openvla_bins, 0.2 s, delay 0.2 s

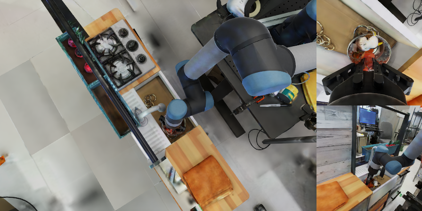R 62 109 1342, -4 34 94, 89 43 -12, 22. Camera 1411, 0 -15 -99

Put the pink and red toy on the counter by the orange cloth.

128 126 121 128 128 128 1
